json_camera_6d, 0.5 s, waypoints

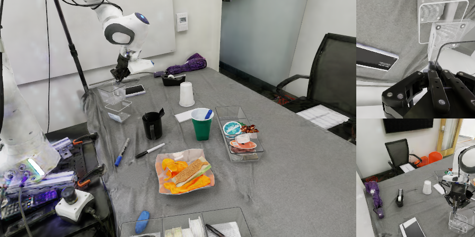R -297 -182 1057, -45 63 63, -57 35 -75, 2. Camera 606, -6 -83 -56
{"arm": {"position": [-0.297, -0.182, 1.057], "rotation": [0.692, 0.692, -0.205, -0.567, 0.347, -0.747], "gripper": 0.002}}

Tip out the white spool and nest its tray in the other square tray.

{"arm": {"position": [-0.290, -0.182, 1.058], "rotation": [0.721, 0.668, -0.182, -0.538, 0.375, -0.755], "gripper": 0.000}}
